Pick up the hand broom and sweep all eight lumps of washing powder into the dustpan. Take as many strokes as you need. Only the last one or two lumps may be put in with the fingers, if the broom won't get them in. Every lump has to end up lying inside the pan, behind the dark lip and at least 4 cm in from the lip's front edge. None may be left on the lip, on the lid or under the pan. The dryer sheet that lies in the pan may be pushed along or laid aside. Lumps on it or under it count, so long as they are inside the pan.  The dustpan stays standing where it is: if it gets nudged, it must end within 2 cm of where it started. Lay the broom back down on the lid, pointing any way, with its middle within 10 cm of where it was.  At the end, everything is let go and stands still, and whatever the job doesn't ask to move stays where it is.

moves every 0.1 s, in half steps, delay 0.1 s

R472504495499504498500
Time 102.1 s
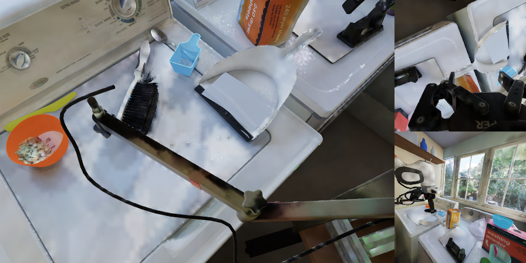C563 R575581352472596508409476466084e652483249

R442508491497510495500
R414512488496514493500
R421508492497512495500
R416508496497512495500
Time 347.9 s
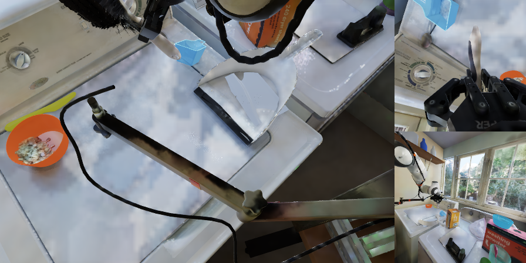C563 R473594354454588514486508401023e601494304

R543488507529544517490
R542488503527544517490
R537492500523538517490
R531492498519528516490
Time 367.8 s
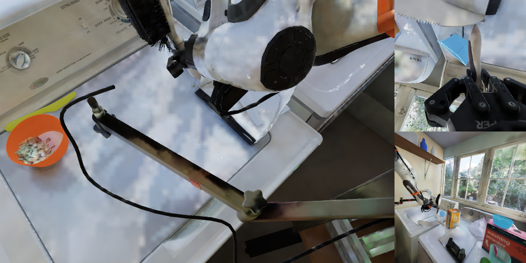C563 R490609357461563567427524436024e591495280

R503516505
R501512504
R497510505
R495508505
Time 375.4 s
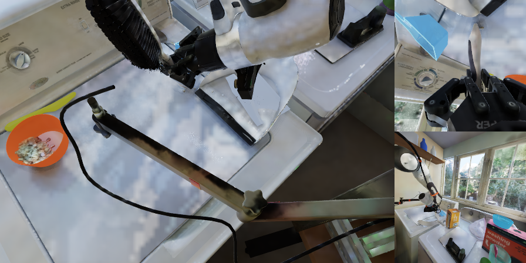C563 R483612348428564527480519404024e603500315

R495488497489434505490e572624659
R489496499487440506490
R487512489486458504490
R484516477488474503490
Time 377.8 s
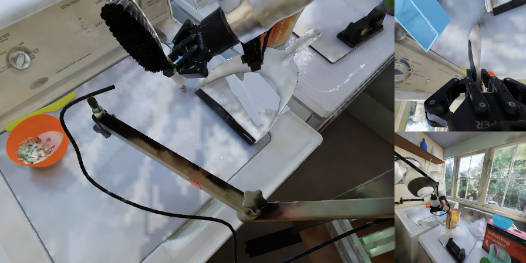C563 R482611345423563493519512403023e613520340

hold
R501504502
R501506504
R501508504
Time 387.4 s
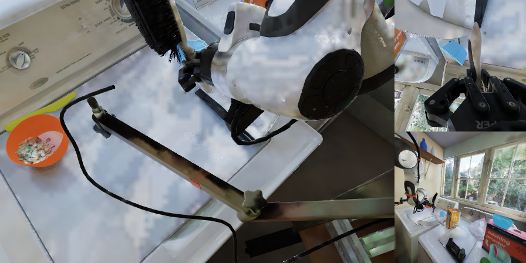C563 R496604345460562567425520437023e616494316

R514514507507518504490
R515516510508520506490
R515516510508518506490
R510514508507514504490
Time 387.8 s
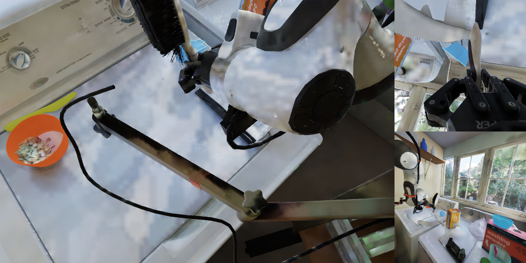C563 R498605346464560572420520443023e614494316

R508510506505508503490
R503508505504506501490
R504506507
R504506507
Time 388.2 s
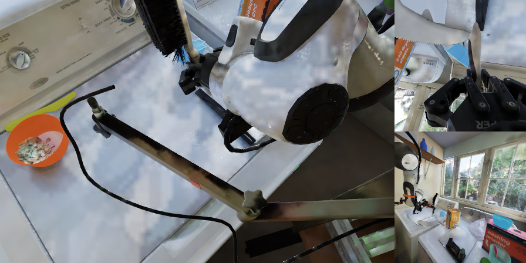C563 R499606346466558574418520446023e613495316

R501506504
hold
hold
hold
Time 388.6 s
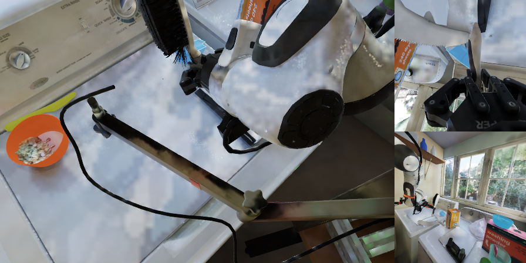C563 R499607347467558575417521448023e612496317

R496498501
R498496501
R498496501
hold
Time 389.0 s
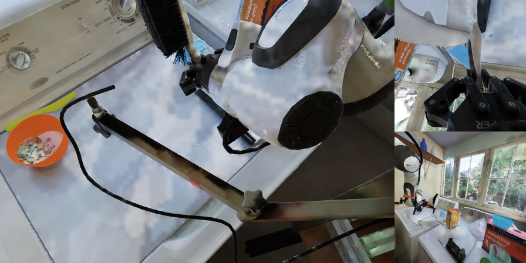C563 R499607347467557575417521448023e612496317

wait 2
R498500501
R500502500
R500504500
R500508500
R500510500
R500512500
R502512499
R502512499
R500512500
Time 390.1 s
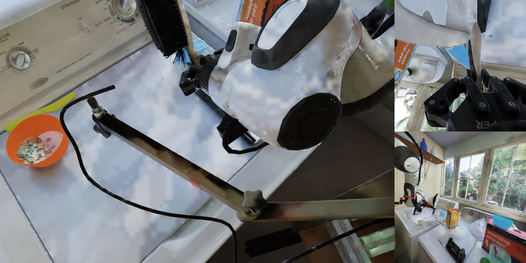C563 R499608347466557575417521447024e612496318

R500512500
R499514498
R499514498
R500512500
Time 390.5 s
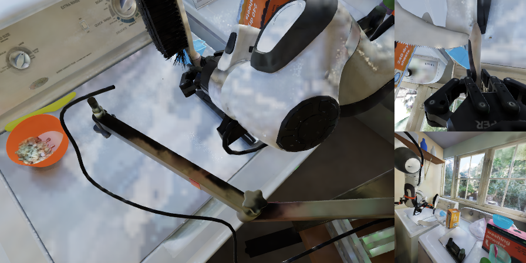C563 R499609347466557575417521447024e612497318

R500512500
R500512500
R502512499
R502512499
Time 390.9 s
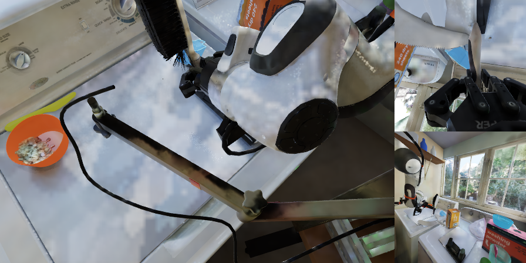C563 R499609347466556575418521447024e611497318

R502512499
R502512499
R502512499
R502512499
R500500500500500500490
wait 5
R505500503
R510498506
R513498509
R518498512
R521496515
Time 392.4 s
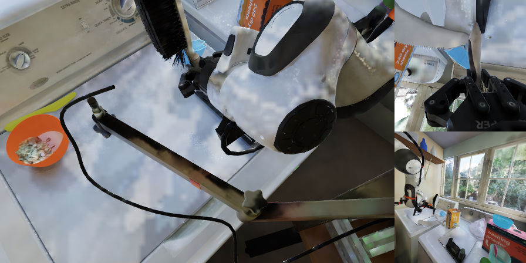C563 R498609347466556576417521448024e611497319

R525496514
R526496512
R527494507
R528494505
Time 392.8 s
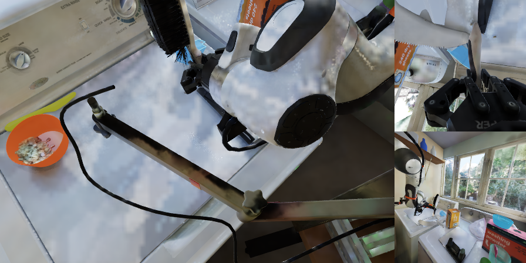C563 R500609350467556576417521449024e612497319

R530494504
R530492504
R533490506
R530490502
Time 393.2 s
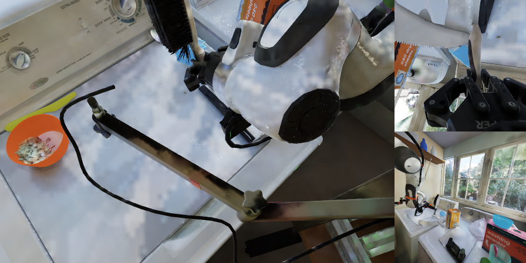C563 R501609351467556576417521449024e613497319

R525490500
R520490497
R517492495
R517492495
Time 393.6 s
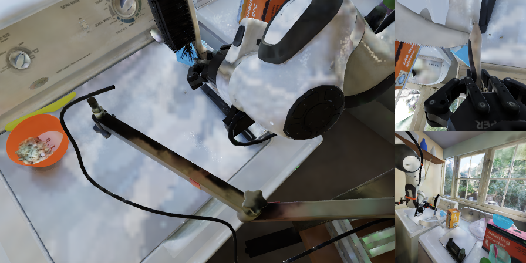C563 R502609352467556576417521449023e614496319

R517492493
R515492496
R512492497
R506492498
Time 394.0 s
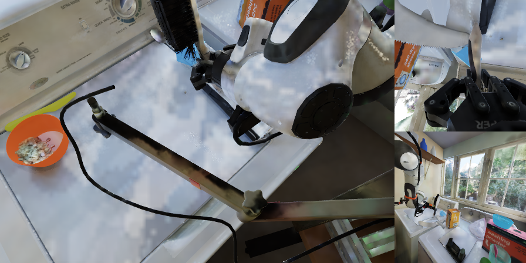C563 R504609351466557575417521448023e615495317

R500492500
R494492500
R492494500
R494496502
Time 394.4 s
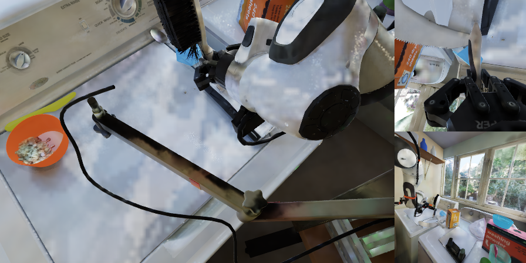C563 R505609351466556575418521447023e616494316

R494498502
R495498503
R495498503
R494498502
hold
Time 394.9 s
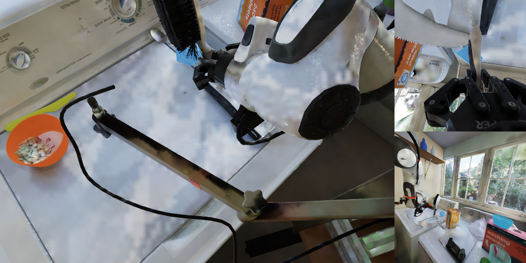C563 R505608351466556576418521447023e616494316

hold
R499504498
R499504498
R499504498
R499504498
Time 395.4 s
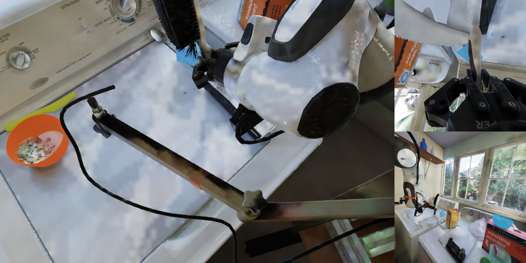C563 R505608351466556576417521448023e616494316

R499504498
hold
R499506498
R499508498
R499510498
R500512500
R501512502
R499512504
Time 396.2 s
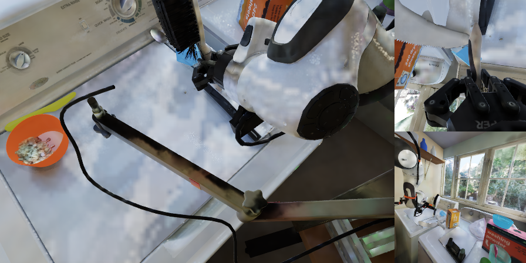C563 R505609350466557575417520447023e616494316

R500512506
R500512508
R500514508
R500516508
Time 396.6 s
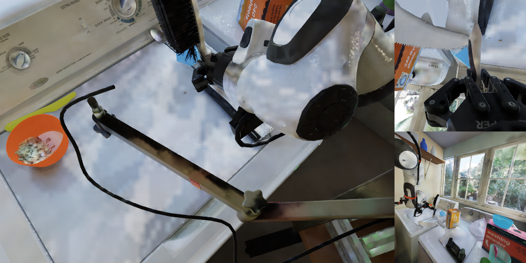C563 R504609350466557575417520447023e615494317

R500516508
R502514508
R500500500500500500490
hold
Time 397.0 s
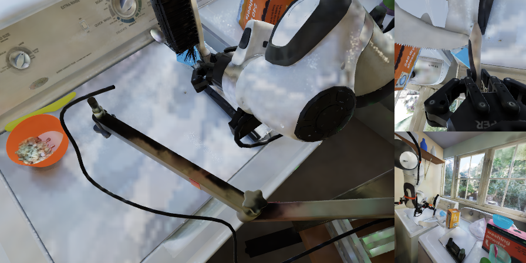C563 R504610350466557575417520447023e615495317

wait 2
R497502497
R492504494
R489504490
R485504490
R485504490
R483502492
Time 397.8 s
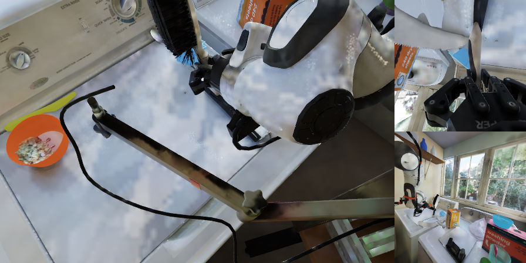C563 R503610348465557574418519447023e614495317

R484500494
R484498496
R490498501
R495498503
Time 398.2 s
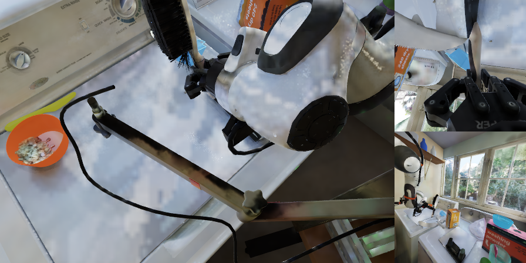C563 R500610346465558574418519446023e613496318

R498498507
R500496506
R500496506
R499496504
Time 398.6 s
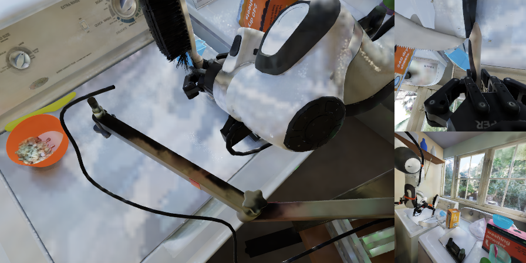C563 R500610347465558574418519447023e612497319

R499498502
hold
hold
hold
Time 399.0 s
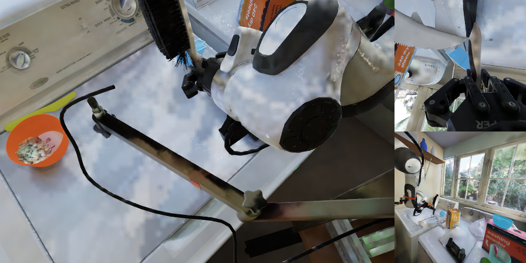C563 R500610347466557575417520447023e612497318

hold
R502492499
R500486500
R500480500
R500474500
R492468508487494499490
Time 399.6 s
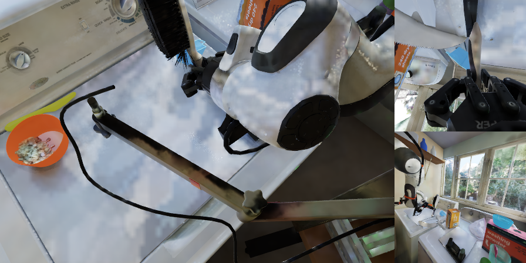C563 R500610347467558575417520448023e612497319

R486464516475490499490
R477462529463484500490
R473460538456482499490
R470470535458476499490
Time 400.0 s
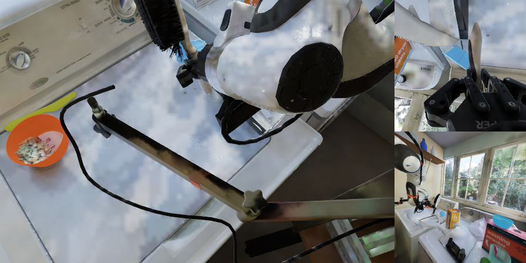C563 R497607349466567566420515443023e616497320

R466480526462470498490
R462494512465462499490
R460504505467456499490
R459508503467454501490e529562575
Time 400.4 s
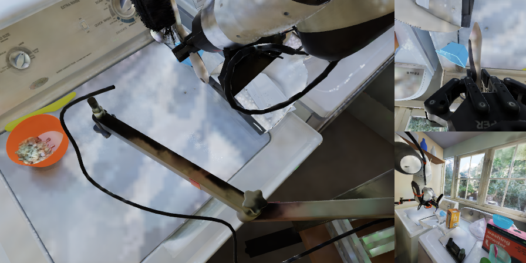C563 R493604355461579548429507430023e621499326

R458508505467452501490e527572578
R460508507470452504490
R465508507475454507490
R474502503482468509490
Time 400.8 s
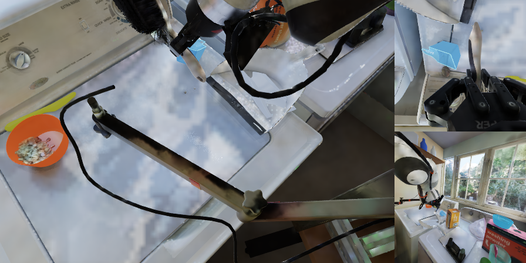C563 R489606356456586526446498416023e624508335

R477500500485468512490
R479496497486466516490
R481492499487462520490
R484492502487460522490
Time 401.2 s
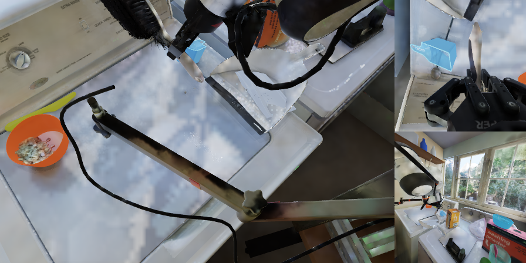C563 R486610356452587512462492408023e627517342

R486494502488460524490
R486492502486460525490
R485486500489472522490
R488480501492484517490e526544520
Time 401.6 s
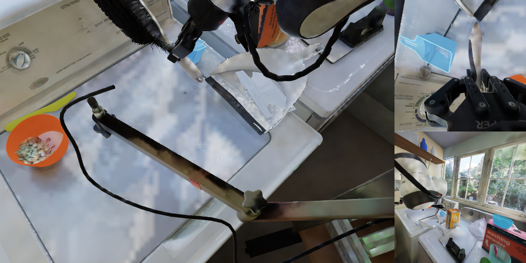C563 R486613356446584498482485403023e631527348

R490474501495492514490
R492470502498498509490
R493468504500500508490
R495468505500500508490
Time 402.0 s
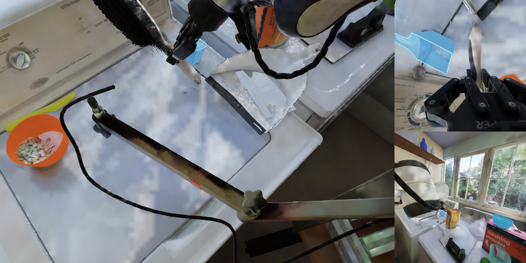C563 R484613355443582492487482403023e633532351

R498476507500500506490
R503486505
R505496503
R504500499
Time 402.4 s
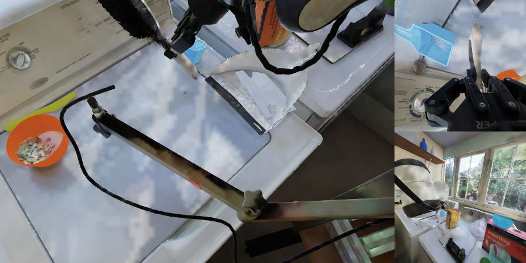C563 R484610357441580492488482402023e634532351

R503502495
R502502493
R502502493
hold
